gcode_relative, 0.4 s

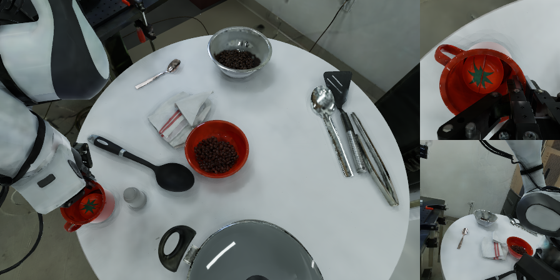R 523 -355 90, -7 0 -100, -62 78 5, 4. Camera 812 -285 579, -30 34 -89, 75 67 0

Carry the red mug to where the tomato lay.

G91 G1 X-0.3 Y-0.7 Z-12.3 A0.4 B0.1 C0.1 S0.0
